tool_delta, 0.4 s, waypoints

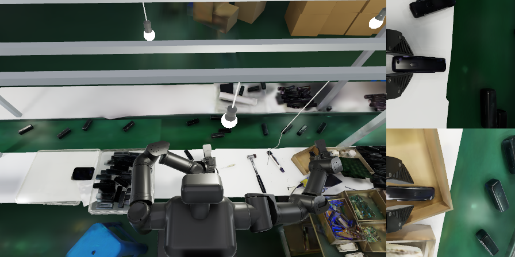R 824 1292 568, 23 86 45, 94 -31 11, 36. L 96 1314 557, -5 89 46, 100 0 9, 27. Camera 1341, 0 85 52, 100 0 0

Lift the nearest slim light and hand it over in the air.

R512509474500500500501 L506501490500500500488
